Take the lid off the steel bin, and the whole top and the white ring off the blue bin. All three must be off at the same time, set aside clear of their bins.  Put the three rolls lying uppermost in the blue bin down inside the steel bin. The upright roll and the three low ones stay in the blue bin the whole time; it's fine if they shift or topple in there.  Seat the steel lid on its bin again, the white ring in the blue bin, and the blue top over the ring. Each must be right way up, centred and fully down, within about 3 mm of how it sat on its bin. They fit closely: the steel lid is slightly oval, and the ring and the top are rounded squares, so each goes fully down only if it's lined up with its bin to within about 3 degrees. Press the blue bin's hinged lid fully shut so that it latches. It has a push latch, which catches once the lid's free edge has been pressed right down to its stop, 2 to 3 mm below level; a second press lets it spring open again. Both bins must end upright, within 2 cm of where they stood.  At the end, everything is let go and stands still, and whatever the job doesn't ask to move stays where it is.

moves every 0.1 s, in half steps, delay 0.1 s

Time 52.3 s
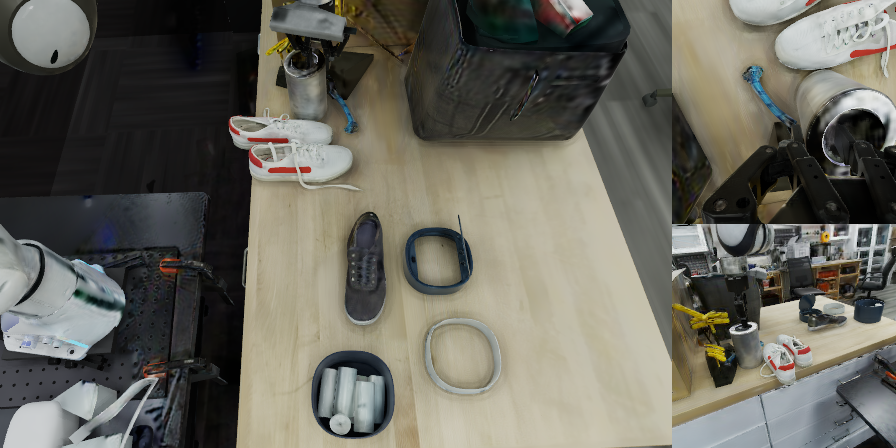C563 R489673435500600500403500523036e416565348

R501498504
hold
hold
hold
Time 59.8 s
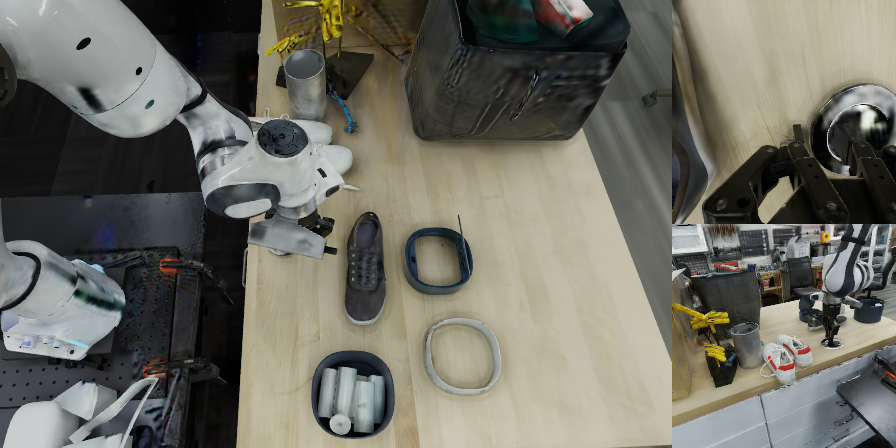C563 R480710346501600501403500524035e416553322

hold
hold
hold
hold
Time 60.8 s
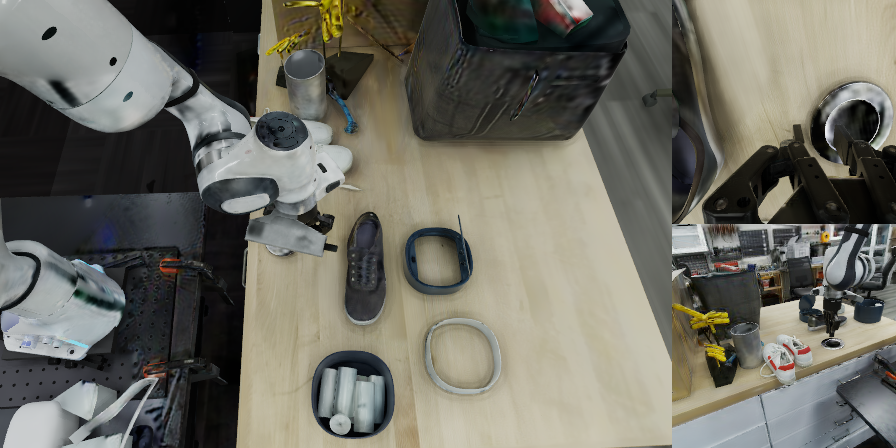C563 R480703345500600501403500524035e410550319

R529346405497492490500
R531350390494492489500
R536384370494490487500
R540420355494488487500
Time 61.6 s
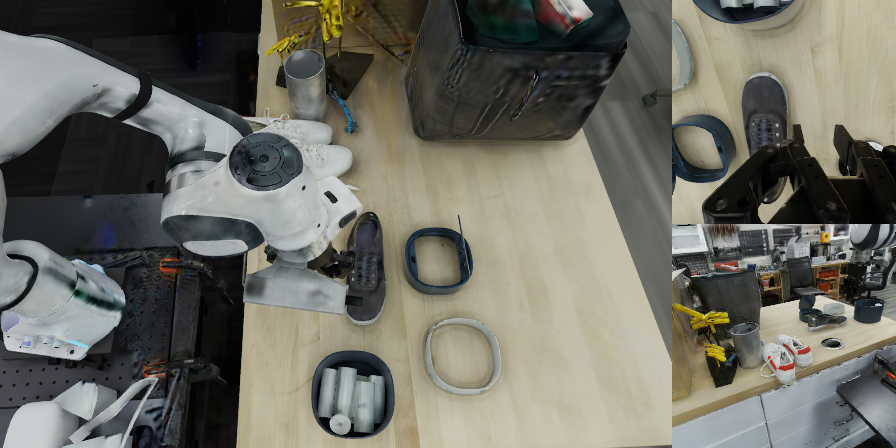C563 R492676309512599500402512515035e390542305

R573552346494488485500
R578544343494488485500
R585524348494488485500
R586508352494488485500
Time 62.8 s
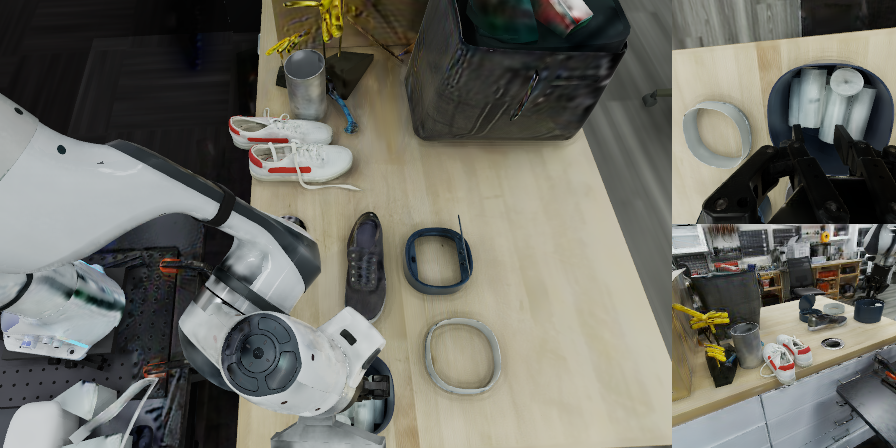C563 R506681266527596499404527504035e406547300

R522506497
R516506496
R510504497
R504500497
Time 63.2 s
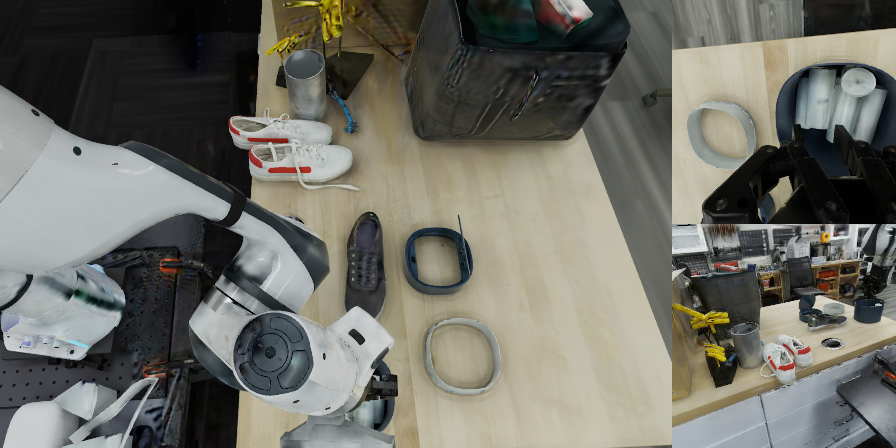C563 R509681266527596499404527503035e408548300

hold
R498496502
R498496502
R496498503
R496498503
R496498503
R496498503
R496498503
R496498503
R496498503
R496498503
R496498501
R496498501
R496498501
R496498501
hold
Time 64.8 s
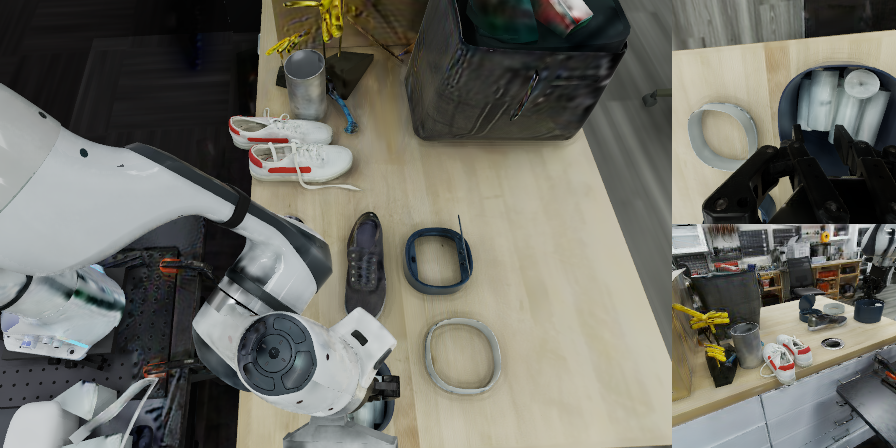C563 R509682266527596499404527503035e408548300

hold
hold
hold
hold
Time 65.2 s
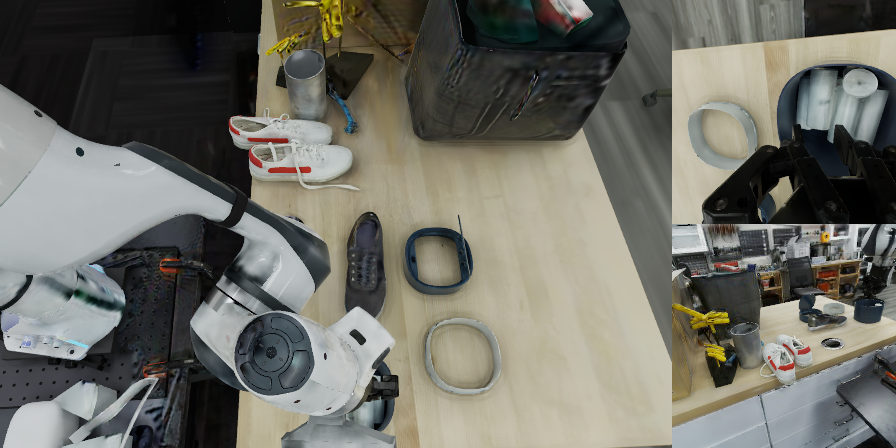C563 R509681266527596499404527503035e408548300

hold
R500518500
R500534500
R500558498
R501580494498500502500
R505582491
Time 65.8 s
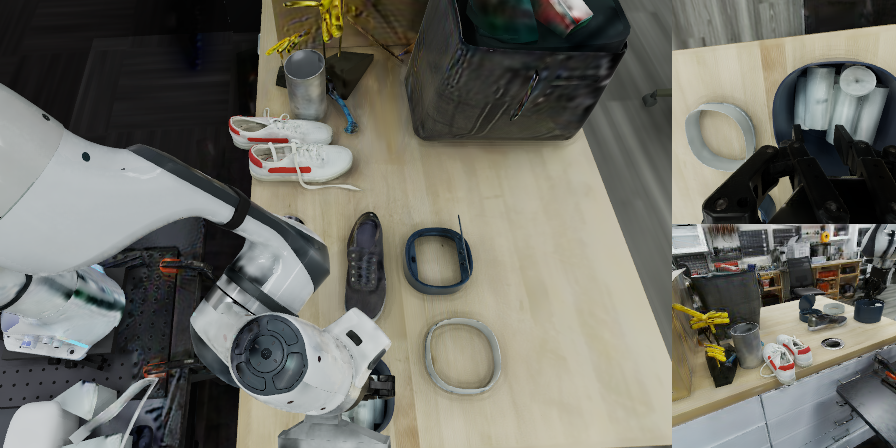C563 R508684267528596499404528505035e409548299

R509574491
R515560492
R521546493
R525540492
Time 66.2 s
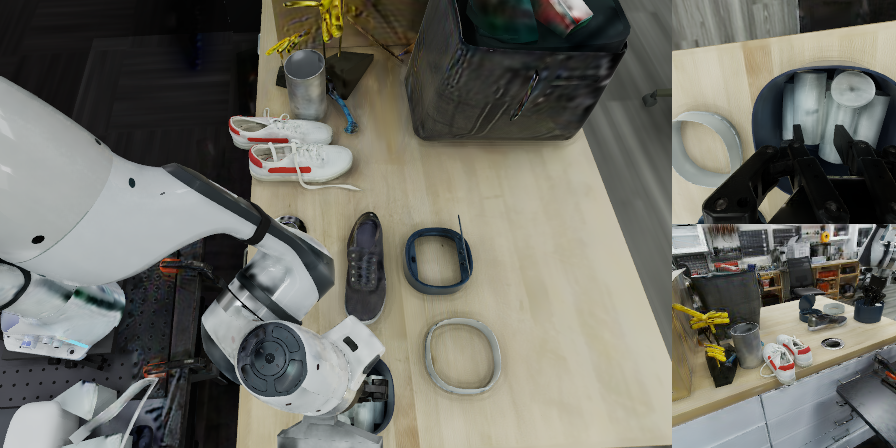C563 R507693266527596499404527506035e415552298

R525538492
R525538492
R525540492
R523532493
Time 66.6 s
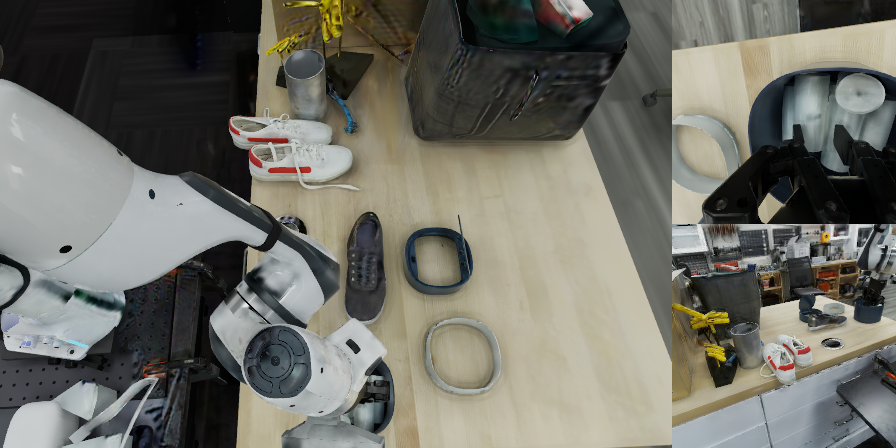C563 R508697266527596499404527506035e418553298

R521526493
R517520493
R517518493
R516516496
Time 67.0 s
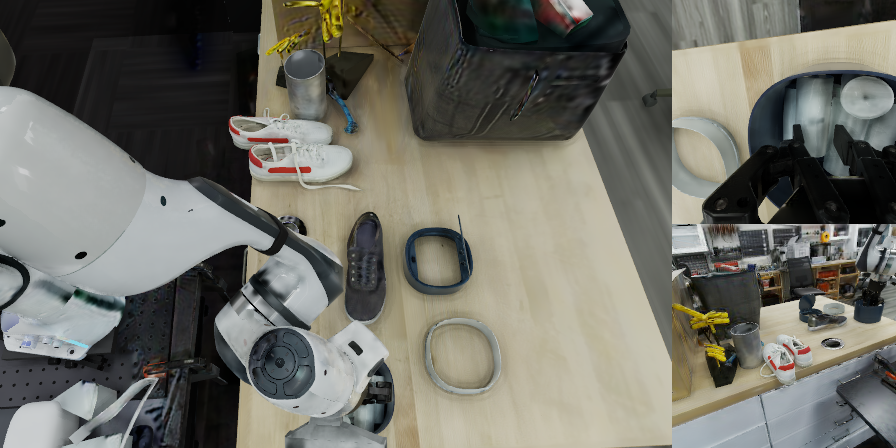C563 R508698266527596499404527506035e420555297

R514516496
R510514497
R504510497
R502504498
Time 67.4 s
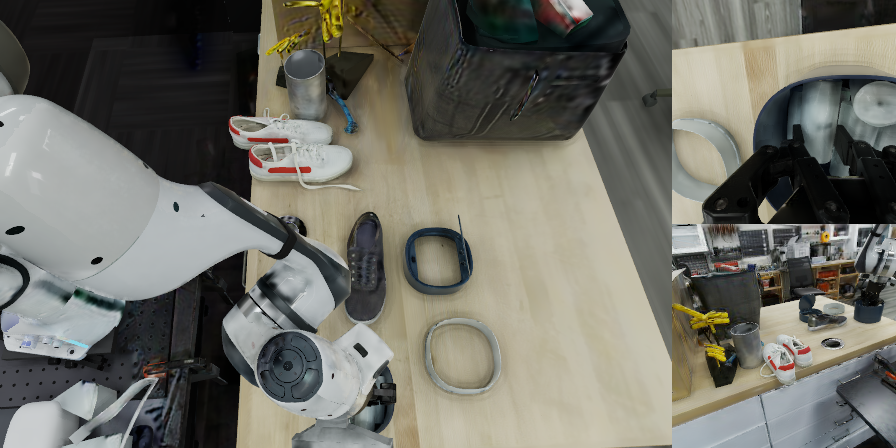C563 R510700266527596499404527505035e422556297

hold
R496498501
R496496503
R496496503
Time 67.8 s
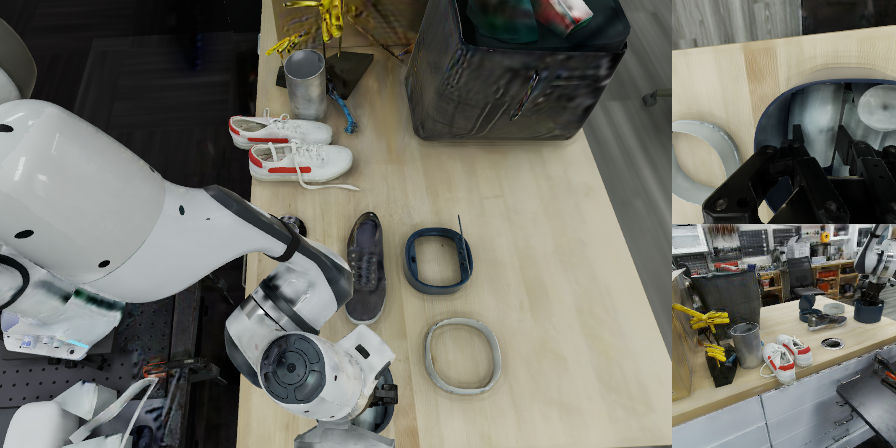C563 R511701265527596499404527504035e423557296

R496496503
R496496503
R496496503
R496496503
R496496503
R496496503
R496496503
R496496503
R496496503
R496496503
R496496503
R498498500
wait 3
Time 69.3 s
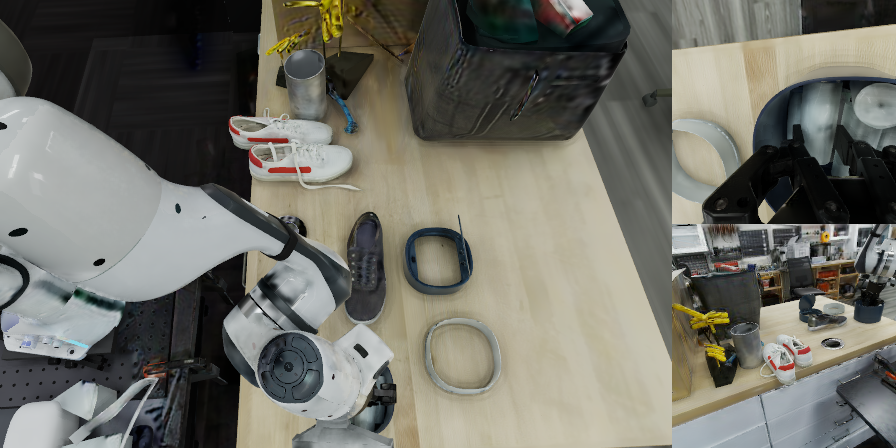C563 R510700265527596499404527504035e422556297

R500500500500500500466
R500500500500500500466
R500500500500500500468
R502500500500500500476
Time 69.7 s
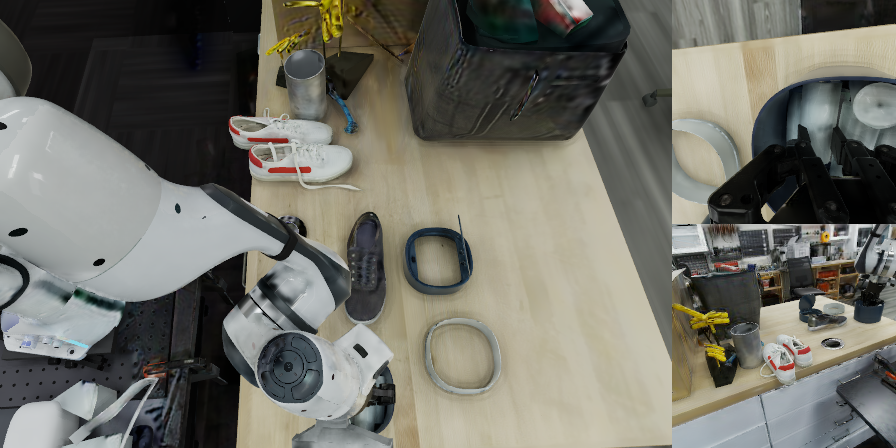C563 R510700265527596499404527504025e422556297

R502500500500500500476
R502500500500500500476
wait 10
R500488500
R496476501
R494462499
R488452500
R482440501
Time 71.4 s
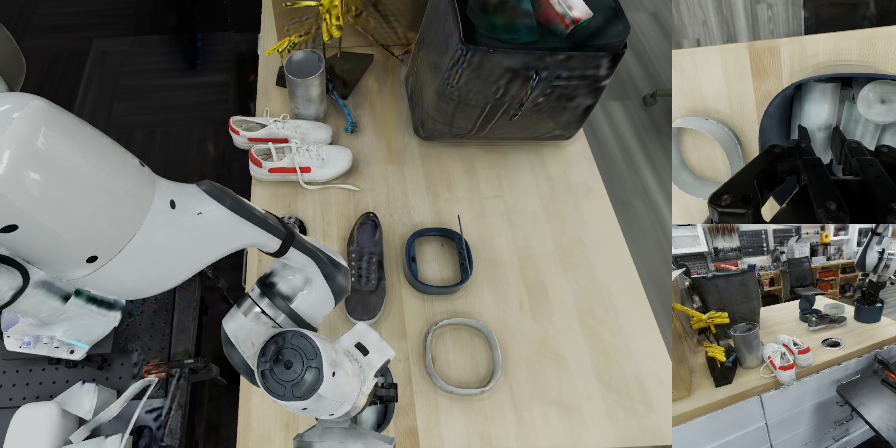C563 R511698265528596498404528504024e421555297

R480434501
R480408503
R480386505
R472380514
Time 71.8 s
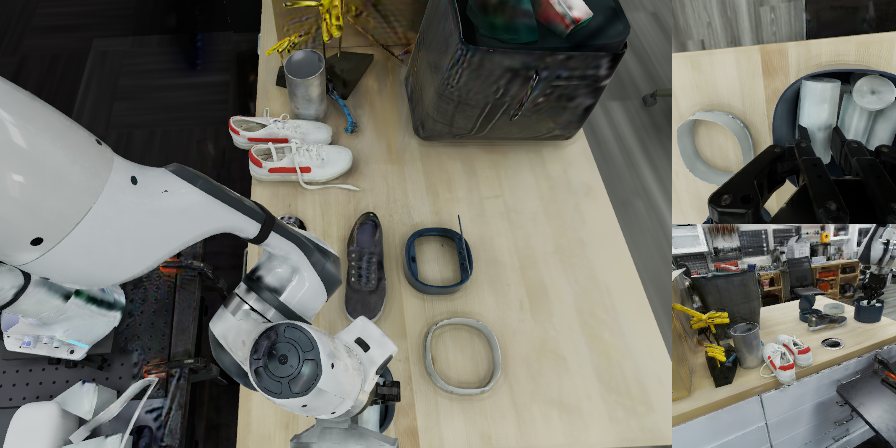C563 R511688265528596498404528503024e414551298

R463384522503500506490
R433424550504498514490
R410458574505496520490
R385490600504492526490
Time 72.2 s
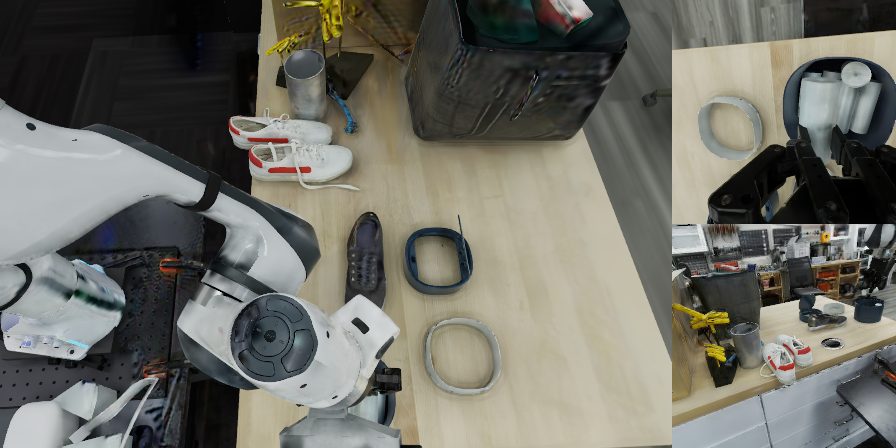C563 R508673268525597498403525502024e400545300

R369508616502490528490
R360516623502490530490
R359516626502490530490
R378536607502490526490
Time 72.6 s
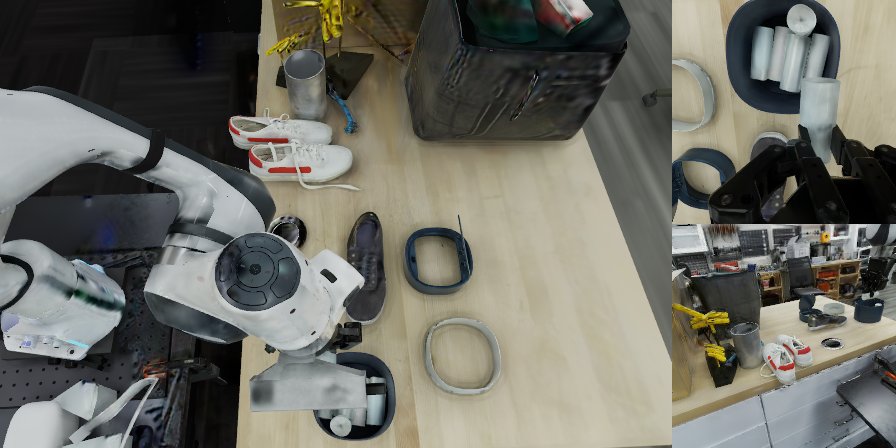C563 R491674284511599500401511497024e390542302

R397556586499492520490
R431598552500496514490
R458634528499498508490
R483644510
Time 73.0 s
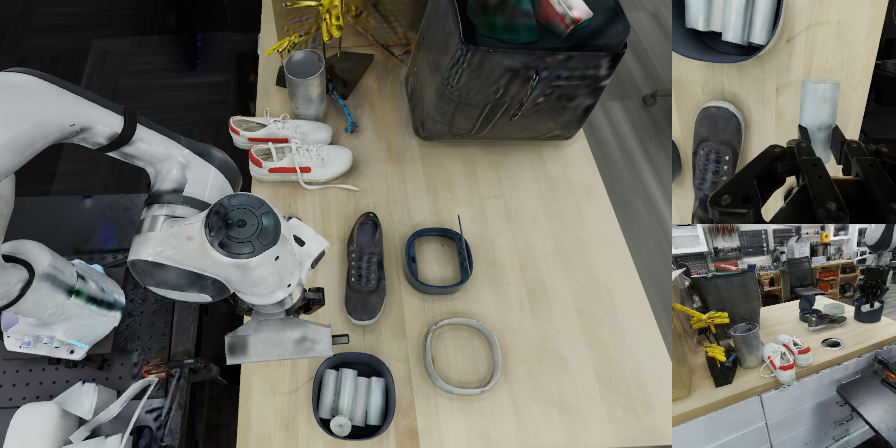C563 R476682297502600501400502492024e387542303

R497646505
R504616501
R508588501
R512560498
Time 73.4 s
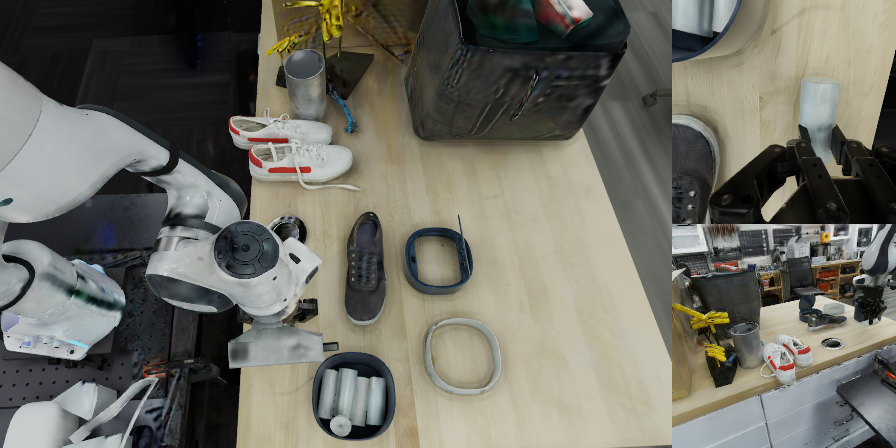C563 R473700298500600500400500493024e402545305

R516544500
R516530498
R514520498
R512514496
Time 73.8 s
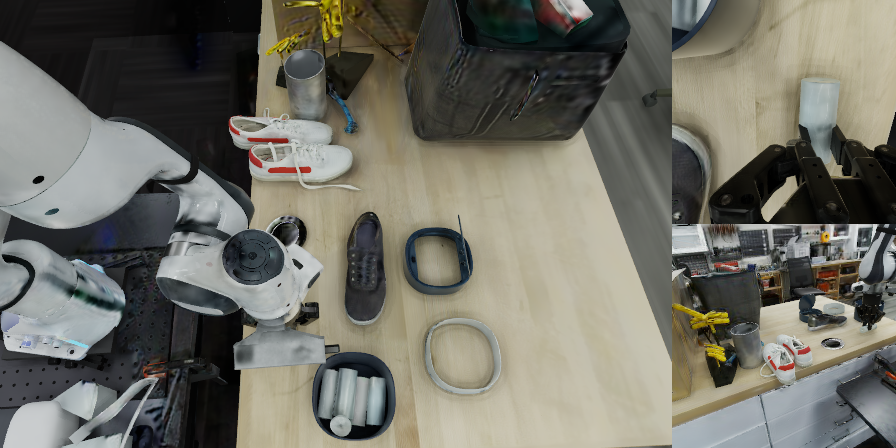C563 R474706299500600500400500493024e408548305

R512510496
R512510496
R510510497
R507510495
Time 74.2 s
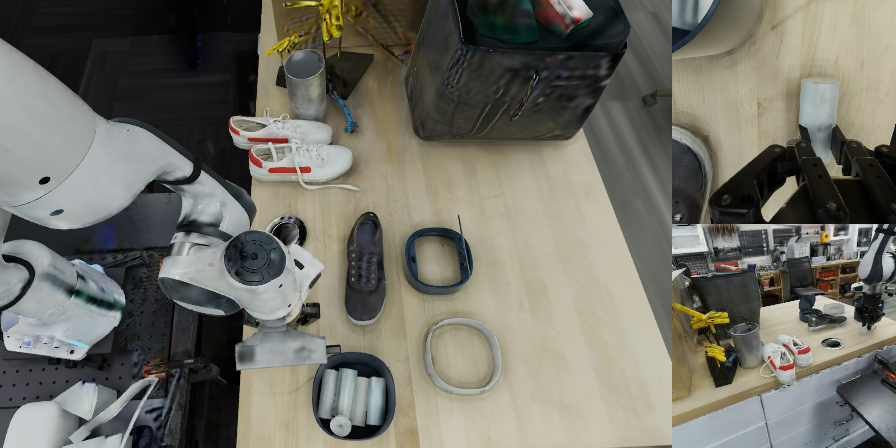C563 R474706299500600500400500492024e409548305

R506508497
R504504497
hold
hold
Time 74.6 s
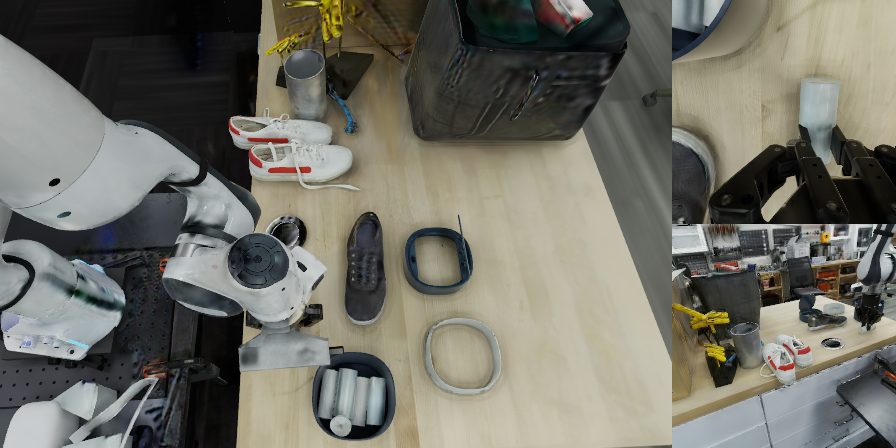C563 R475707298500600500400500492024e411549306

hold
hold
R498502498500500502540
R498502498500500502540
R498502498500500502540
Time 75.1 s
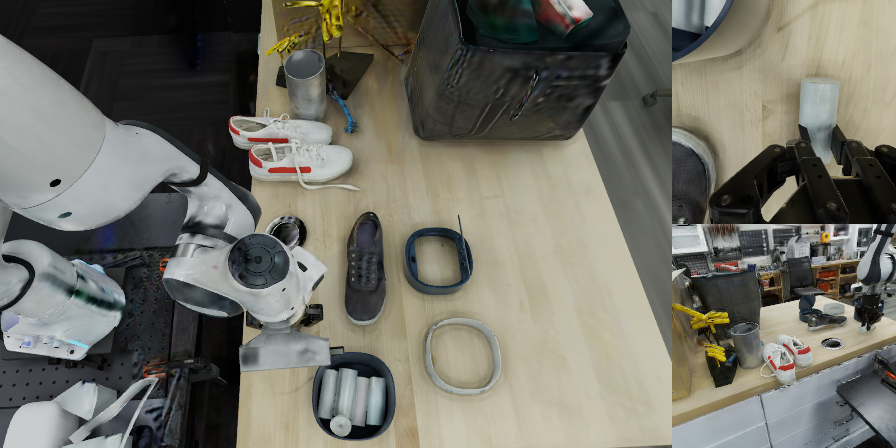C563 R475707298500600501400500492029e411549305

R500500500500500500540
R500496502500500500536
R502494502500500500528
R500494502500500500519
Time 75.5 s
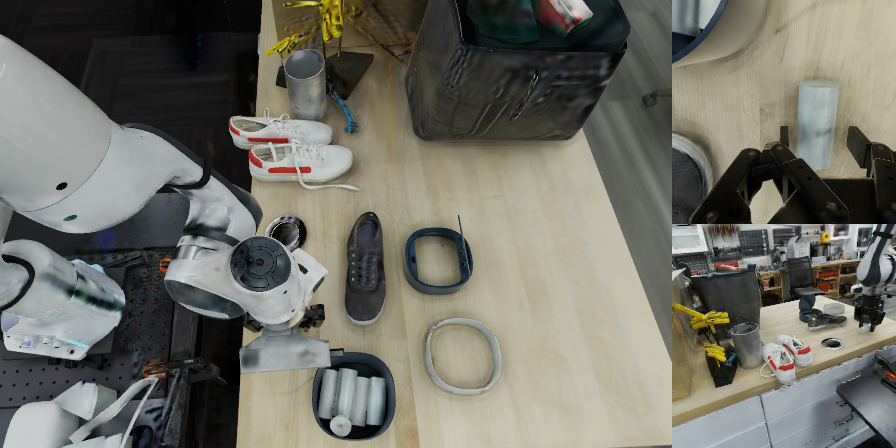C563 R475708298500600500400500492063e412549305

R500494502500500500511
R498496502
R496496503
R496496503
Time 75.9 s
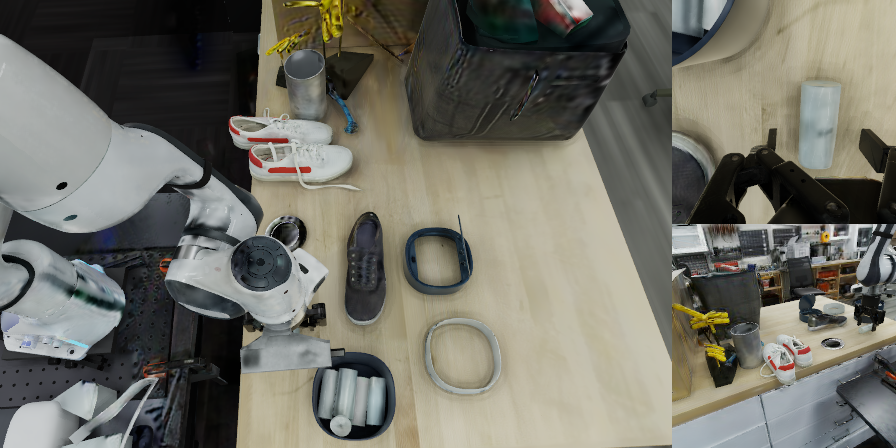C563 R475708298500600500400500492078e412549306

R496496503
R496496503
R496496503
R496496503
R496496503
R497490505492500499500
R497484505484500498500
R495476505471502498500
R493470507465502497500
R493468507461504498500
